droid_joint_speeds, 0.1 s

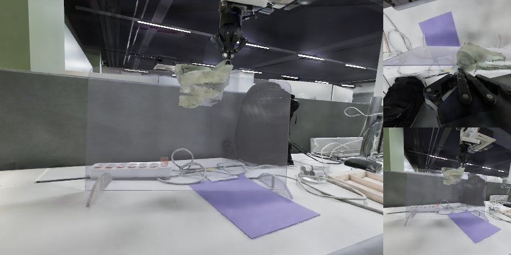R joints -3 11 -4 -89 3 100 7, 614 -60 450, -2 2 -100, 26 97 1, 1. Camera 40 309 282, 91 -39 -10, -39 -92 5

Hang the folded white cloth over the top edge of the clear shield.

[0.00, -0.01, 0.00, -0.10, 0.00, 0.09, 0.00, 1.00]
